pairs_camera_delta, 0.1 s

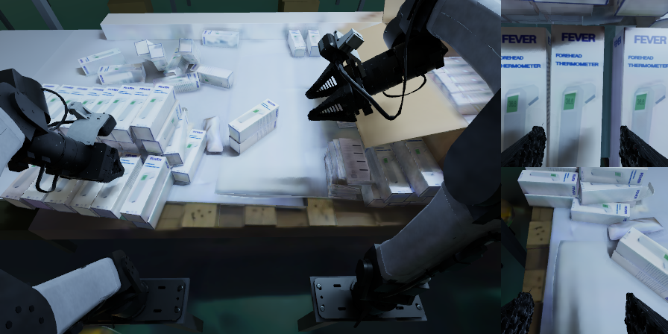R 119 -119 464, -81 30 50, 7 -80 60, 61. L -298 6 515, 9 24 97, 99 10 -11, 50. Camera 546, 0 -60 -80

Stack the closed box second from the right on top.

R: rotation rx=+0.1 ry=+0.0 rz=+0.0 grip=+1 | L: position x=-1 y=+6 z=+4 rotation rx=+1.1 ry=-1.2 rz=+0.9 grip=-2
